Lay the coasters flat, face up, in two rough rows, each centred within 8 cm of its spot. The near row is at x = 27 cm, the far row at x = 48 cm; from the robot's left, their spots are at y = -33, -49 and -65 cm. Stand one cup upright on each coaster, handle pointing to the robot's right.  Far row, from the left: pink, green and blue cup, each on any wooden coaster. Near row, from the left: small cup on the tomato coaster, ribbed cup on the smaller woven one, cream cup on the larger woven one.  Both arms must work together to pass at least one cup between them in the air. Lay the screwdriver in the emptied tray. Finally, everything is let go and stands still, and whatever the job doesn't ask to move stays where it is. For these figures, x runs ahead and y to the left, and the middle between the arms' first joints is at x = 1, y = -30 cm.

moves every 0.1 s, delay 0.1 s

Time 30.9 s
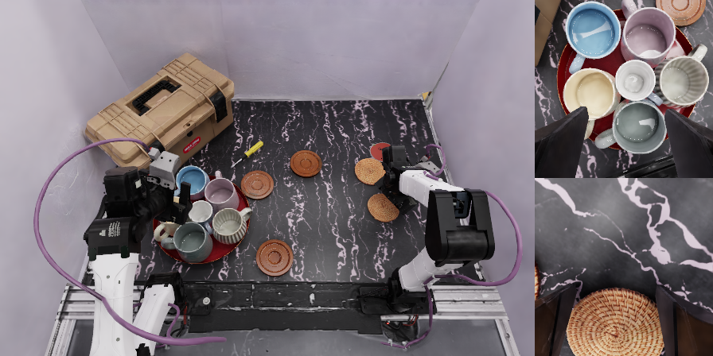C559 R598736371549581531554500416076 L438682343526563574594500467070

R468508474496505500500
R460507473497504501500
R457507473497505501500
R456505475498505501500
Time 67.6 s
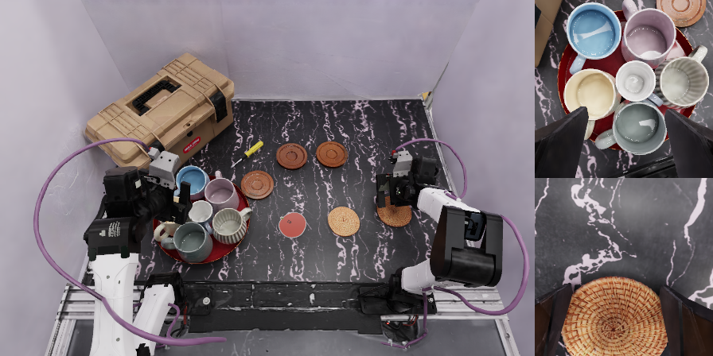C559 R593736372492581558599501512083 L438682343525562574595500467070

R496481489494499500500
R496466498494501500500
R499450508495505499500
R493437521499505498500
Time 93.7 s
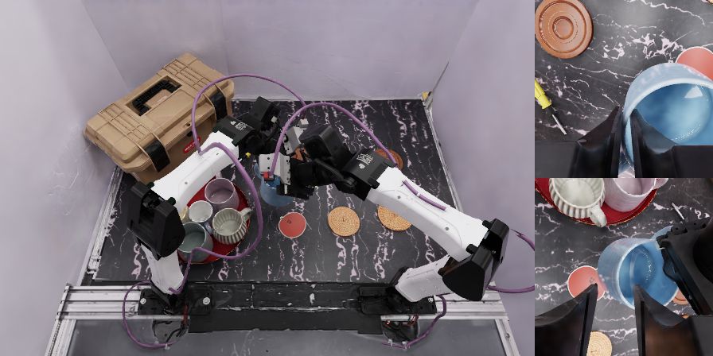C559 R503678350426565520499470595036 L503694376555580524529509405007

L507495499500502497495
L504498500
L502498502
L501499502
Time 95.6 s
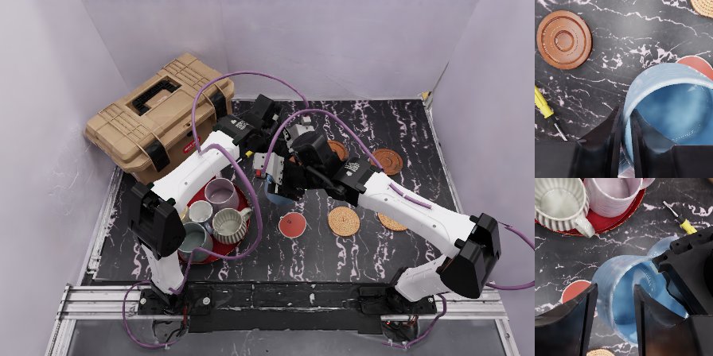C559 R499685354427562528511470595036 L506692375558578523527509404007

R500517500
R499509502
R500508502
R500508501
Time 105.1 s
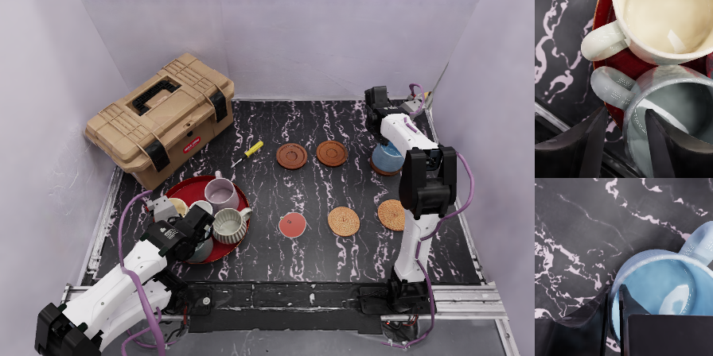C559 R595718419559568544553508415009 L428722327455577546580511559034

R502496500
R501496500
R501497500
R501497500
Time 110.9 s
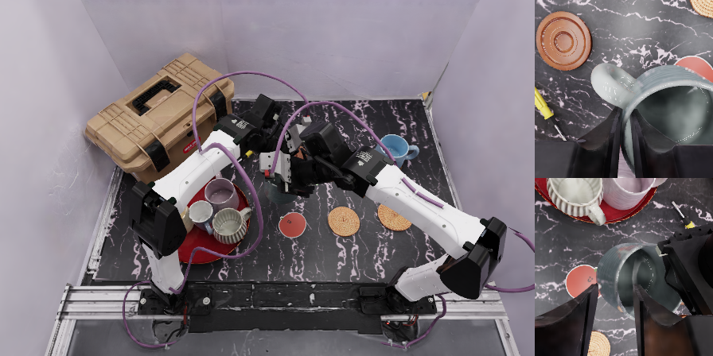C559 R503678351426565519499471596034 L506692376558578523526508404007

R492507506498511498500
R488514507497513498500
R487525509498510498500
R487536511498508498500
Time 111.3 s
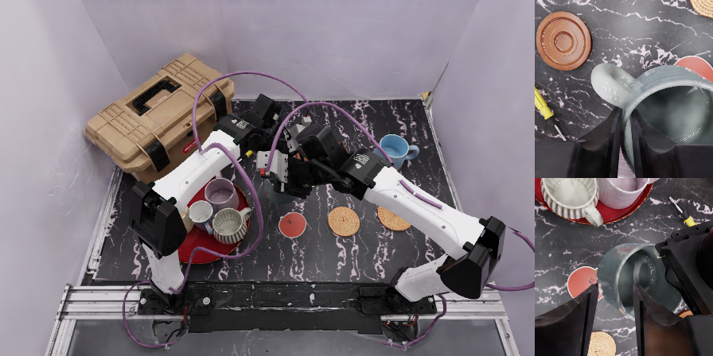C559 R501679352428565524506471596034 L506692376558578523526508404007

R490538510498505497500
R490531509499503498500
R491516507
R492509505
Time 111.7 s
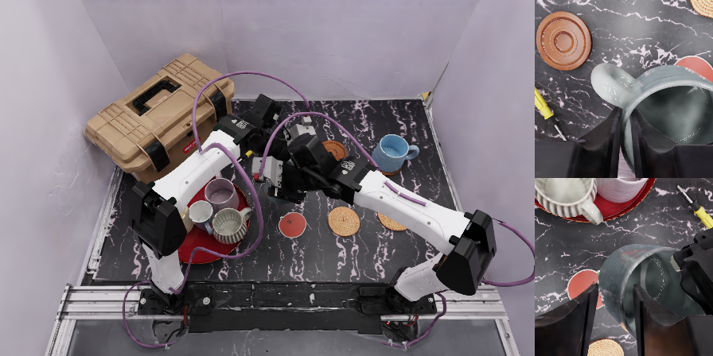C559 R500688353431568525509473596034 L506692376558578523526508404007

R494506503
R495507502
R496508501
R497508501
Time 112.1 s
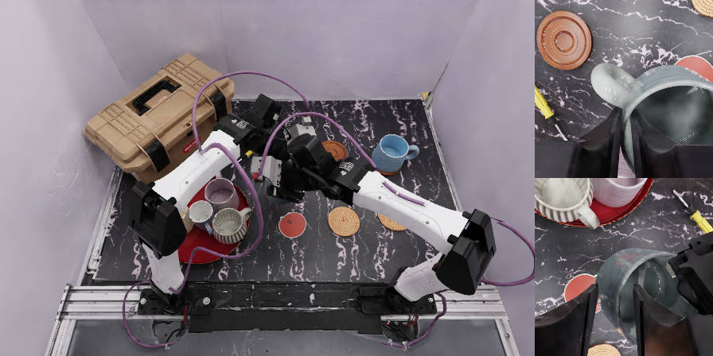C559 R499688354430566527510472596034 L506692376558578523527509404007

R498508501
R499506501
R500502501
R500500500
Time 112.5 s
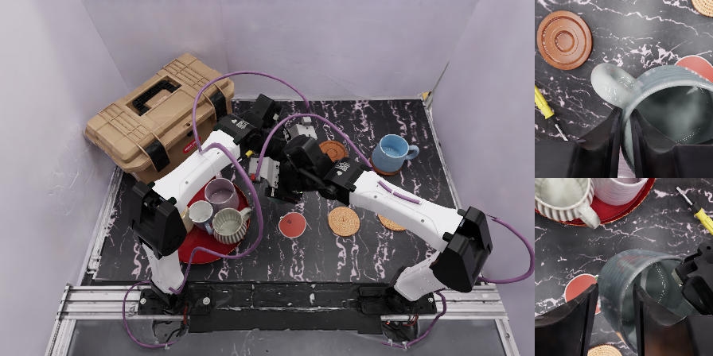C559 R498690354431568526510473596034 L506692376558578523527509404007

hold
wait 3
R500499500500500501466
R500499500500500500466
R500500500500500500478
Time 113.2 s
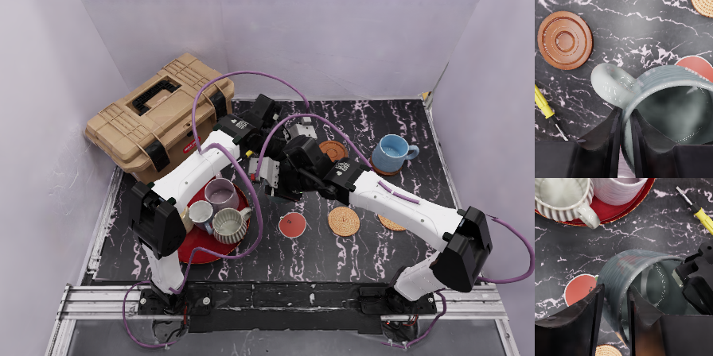C559 R498691354431568526510474596020 L506691375558578523526509404008

R500498500501499500485 L499503500
R500498500501499500486 L499503501
R500498500501499500486 L499503500
R500498500 L500503500
R500498500 L500503499
R500498500 L500503499
L500503499
R500498500 L500503499
R500498500 L500503499
L500503499
L500503499
L500503499
R500498501 L500502499
L500502499
R500498501 L498500498498500500539
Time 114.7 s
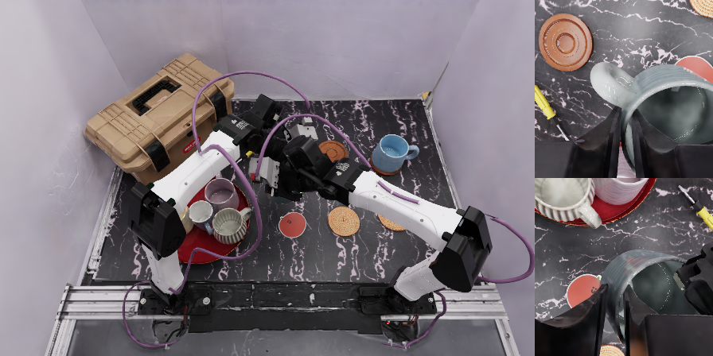C559 R498691354431568526511474596016 L506691375558578523526510404008

R500498501 L496498498498500501539
R499496502501500501488 L492489496497502502533
R496494504501502503494 L487481496498504503500
R495493504501502504495 L483462501498500504500
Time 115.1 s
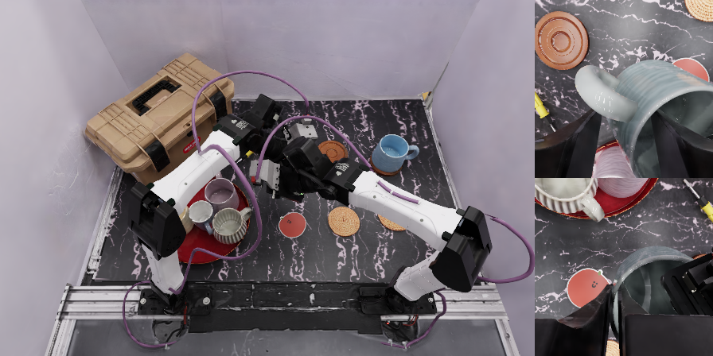C559 R500692353433570525508474596007 L506690374559578523528506404046

R495493504501502504495 L479452506498496505500
R495493503501501504495 L478452532501482500500
R495494503501501504495 L475464556503469496500
R496494503501501503495 L465497572500455495500
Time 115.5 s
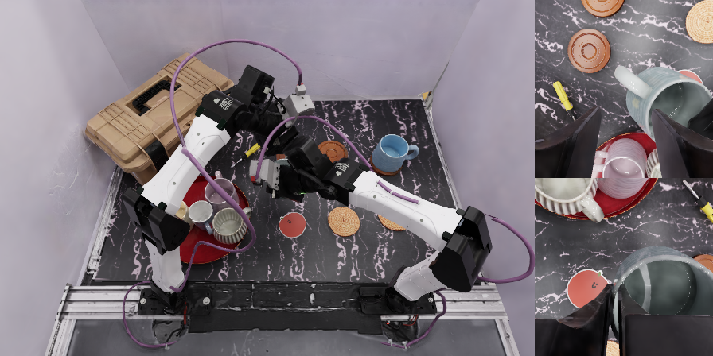C559 R499692354433570525509474596007 L504668380563571533538509408046

R497495502 L459518581498446494500
R499497501 L457527580499441493500
R500498501 L457528577501439493500
R500498501 L461530560503439494500
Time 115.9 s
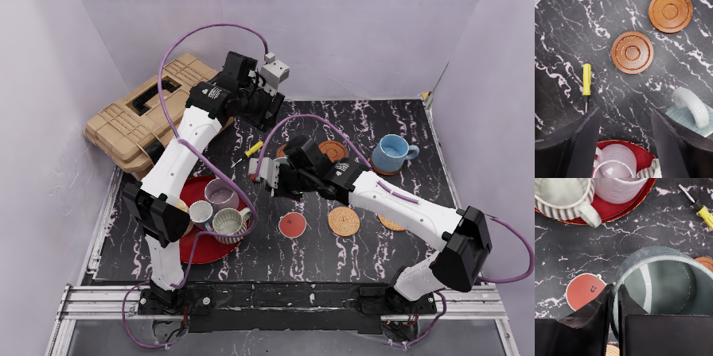C559 R498691354432568526510474596007 L494667398547566559578500438046

R500498500 L464531544503439495500
L457545515499438499500
L450550493496436502500
R498494502501501503495 L448557466493437502500
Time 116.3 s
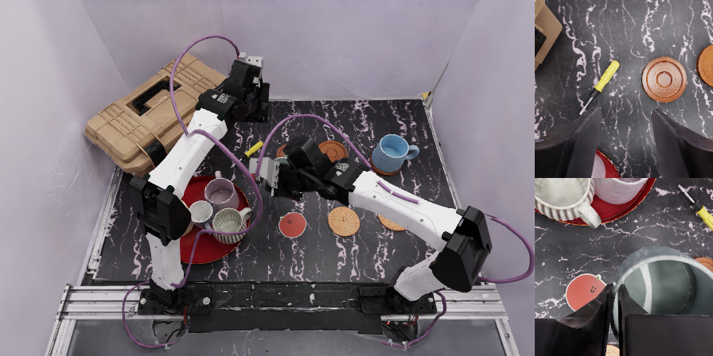C559 R498691354432568526511474596007 L485678408512566574599492491046

R496489503500501506495 L445553447494438501500
R502488508500504510495 L443547436495442501500
R509488511499506514495 L444542434496445501500
R529491520499512519495 L451536443497454503500
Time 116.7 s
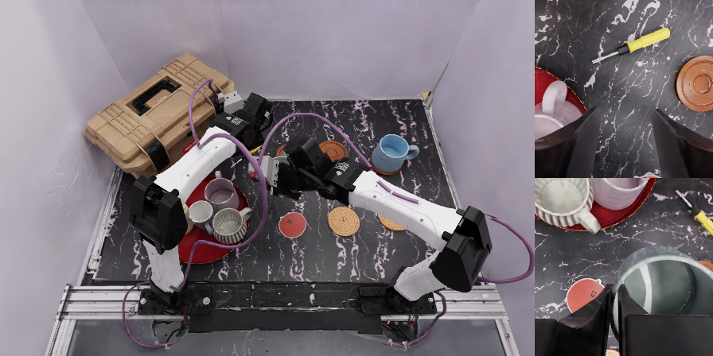C559 R497690355429565527513475596007 L475697393477574563588488547046

R547494527498518523495 L456535450496462505500
R564498536500525527495 L464529464495475507500
R571499543501530529495 L471523474494485508500
R571501558502538526495 L477511484496494510500
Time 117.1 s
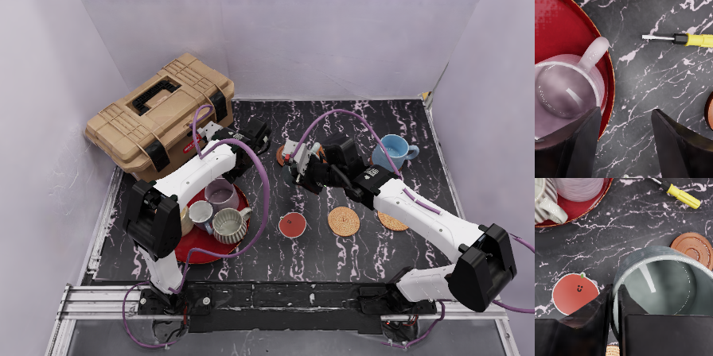C559 R515692365426552542539482590007 L468707381462579548564485576046

R569501571501545521495 L479505488496498511500
R554511576493546511495 L481501489496501512500
R545526577483547504495 L481500491496502512500
R528531575476543500495 L481500490495503513500
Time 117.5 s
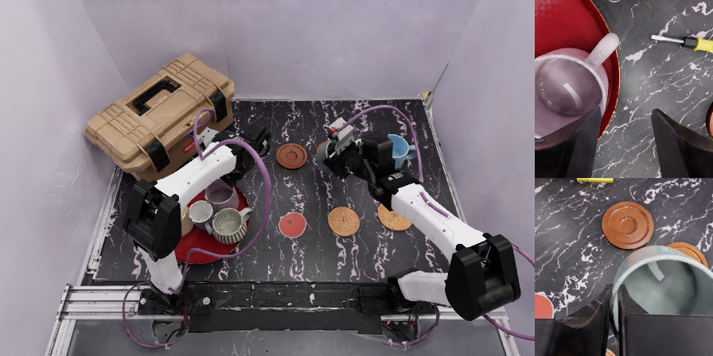C559 R536695385444544570576495565007 L467709379460579546558483579046

R518524573475539499495 L481501490495503513500
R513513563480532500495 L482501491495503512500
R512510552484527500495 L485500493496503511500
R507516531487517500495 L489500496497503508500
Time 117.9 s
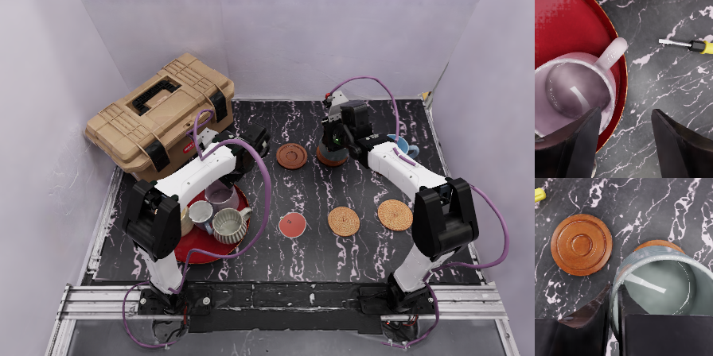C559 R538701409467558574593506537007 L465709378457578545560488579046

R503523516489509498495 L494499498498502505500
R503523503491505498495 L497500500
R505517497493503497495
R506509496495503498495 L502501501
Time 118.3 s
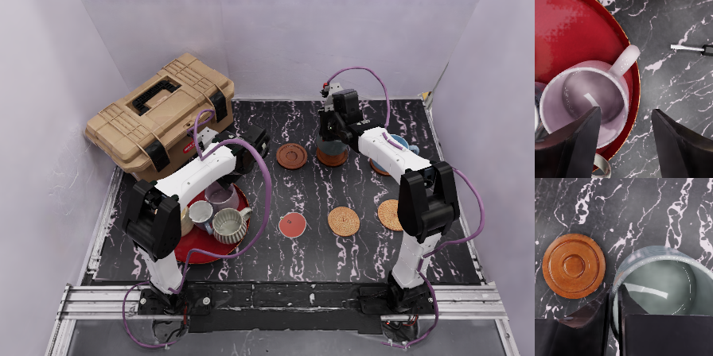C559 R537705416472563572595509529007 L462709377453576544562494578046

R505503498497503498495 L503501501
R505503498498503498495 L503501501
R505502498498503498495 L502501502
R505503498498502498495 L502501502
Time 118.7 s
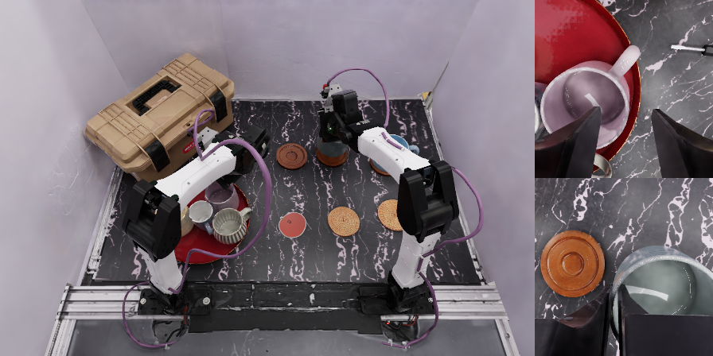C559 R537706416473564572596509528007 L462709377453576544562494578046

R504503498498502498495 L502501502
R503502499 L502501501
L502501501
hold
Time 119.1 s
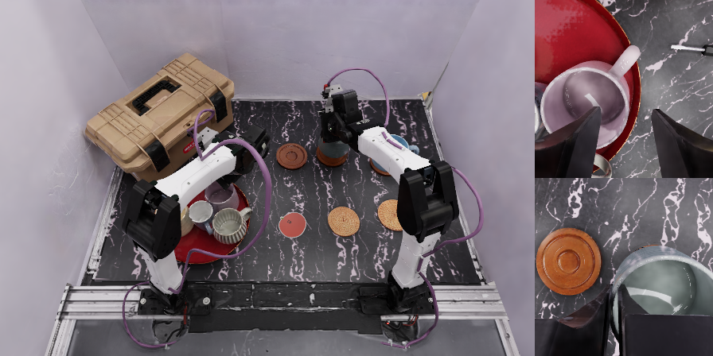C559 R538706415475566571596508526007 L462709377453576544562494578046

hold
hold
hold
R500503508501501503495 L503508507502500498488
R501506516501503506495 L504515514504500496488
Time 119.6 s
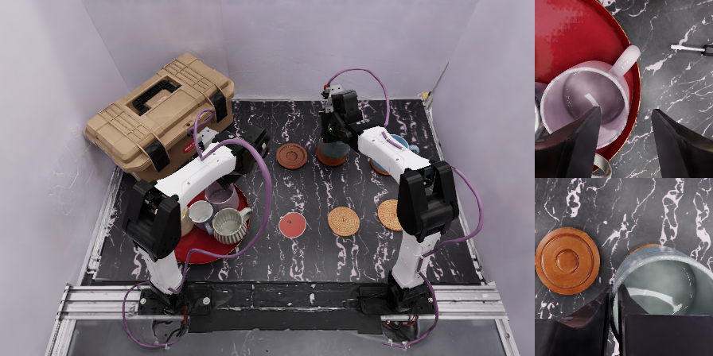C559 R539706415476566571596508525007 L462709377453576544562494578045

R500516519501503507495 L503527515503501497491
R500521520501503507495 L501538512500501498500
R499522511500500504495 L499538505497501500500
R496521501499498501495 L498533499496500501500
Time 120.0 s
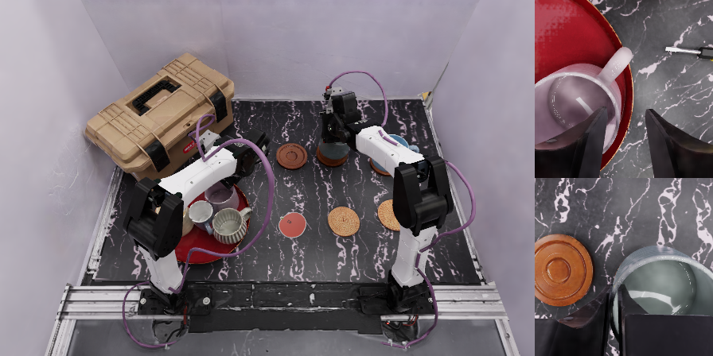C559 R540713419478567570597511521007 L463715379454576546562490578035

R495513498500497500495 L500520497497501501500
R495508497501497501495 L500512498
R497507497 L501508499
R498508497 L501508499
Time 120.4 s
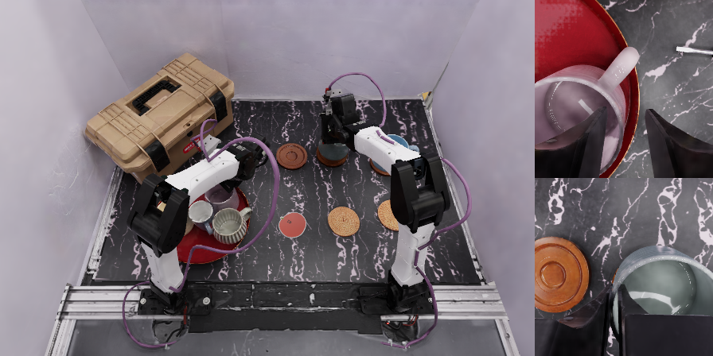C559 R540715420478567570597511521007 L462720379453576544562493579035

R499508496 L501508498
R498509495 L500508498
R498507495 L500507498
R498503497 L500505499
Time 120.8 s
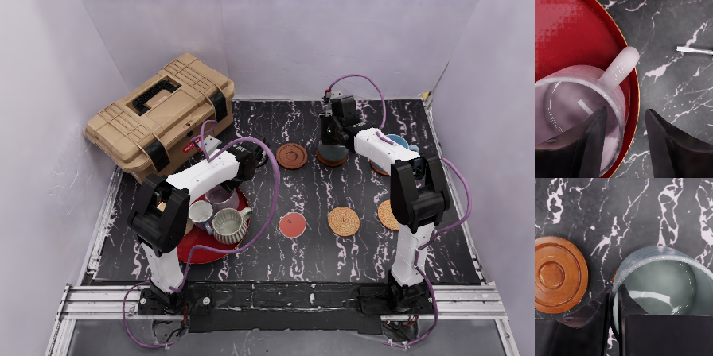C559 R540717420477567570597511521007 L462721379453576544562493579035

R499500498 L501503499
R499500498
R499500498
R500500497
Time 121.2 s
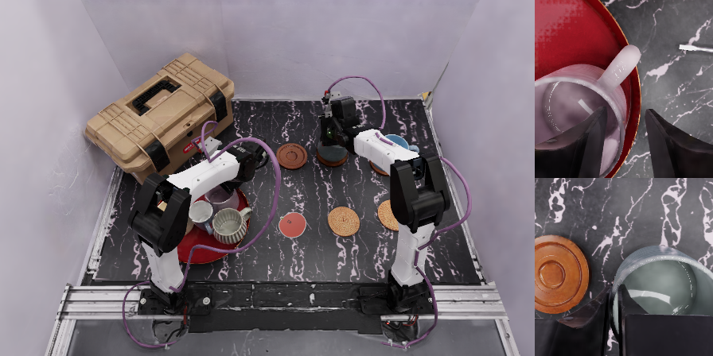C559 R539717420476567571597511523007 L462722379453577544562493578035

R500500498
R500500498
R500500498
R501500498
R501500498
R500500498
R501498497498500500529 L500499500500500500466
R502495496498500499529 L500499500500500500466
